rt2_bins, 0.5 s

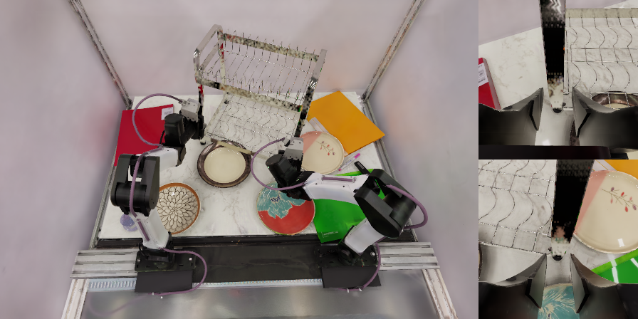R 326 -137 95, 87 -23 -44, -23 -97 5, 33. L 493 205 140, 89 -35 -29, -37 -93 -2, 40. Camera -185 47 970, 52 0 -85, -2 -100 -1

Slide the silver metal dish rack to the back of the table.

0 130 126 128 127 128 126 152 136 124 132 129 125 127 133
